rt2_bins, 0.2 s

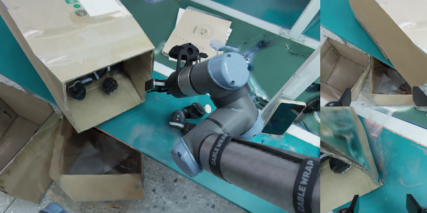R 494 -52 118, 38 43 -82, 12 -90 -42, 69. L 368 361 419, 48 2 -88, 0 -100 -2, 88. Camera 97 -16 756, 47 -5 -88, -6 -100 3

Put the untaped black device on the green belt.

0 125 104 119 115 159 83 55 128 128 128 128 128 128 0
